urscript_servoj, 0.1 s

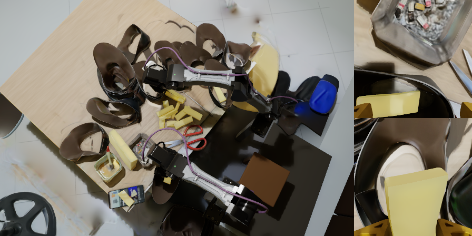R joints 24 133 129 -64 20 32, 512 -68 138, 46 -17 -87, -23 -97 7, 29. L joints -1 82 59 -48 -1 -15, 311 225 111, 33 1 -94, 22 -97 7, 62. Camera 199 292 1251, 13 -22 -97, -86 -51 0
servoj([0.4186, 2.3268, 2.2585, -1.1206, 0.3496, 0.5609]) # right
rq_move(175) # right
servoj([-0.0213, 1.4302, 1.0356, -0.8382, -0.0099, -0.2553]) # left
rq_move(85) # left

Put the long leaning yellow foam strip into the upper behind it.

servoj([0.4051, 2.3732, 2.2664, -0.9970, 0.3835, 0.6287]) # right
rq_move(193) # right
servoj([-0.1860, 1.4354, 1.0392, -0.9183, -0.1111, -0.5981]) # left
rq_move(83) # left
